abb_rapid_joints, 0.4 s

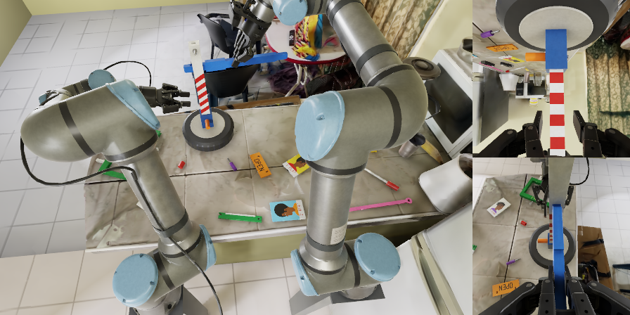R joints 94 -66 63 -86 -63 -91, 640 0 351, -2 48 -88, 100 8 2, 15. L joints -65 -119 -89 -119 25 -31, 624 185 214, 8 -96 -26, 100 9 0, 47. Camera -155 49 945, 56 -3 -83, -9 -100 -3
T_ROB_R: MoveAbsJ [94.1,-66.4,63.1,-86.4,-62.8,-91.2], vmax, fine, tool0;
T_ROB_R: g_MoveTo 15.2;
T_ROB_L: MoveAbsJ [-64.6,-118.6,-89.2,-118.9,25.0,-31.2], vmax, fine, tool0;
T_ROB_L: g_MoveTo 47.4;

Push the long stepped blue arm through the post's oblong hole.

T_ROB_R: MoveAbsJ [94.5,-66.1,62.9,-86.5,-62.8,-90.8], vmax, fine, tool0;
T_ROB_R: g_MoveTo 0.0;
T_ROB_L: g_MoveTo 47.0;
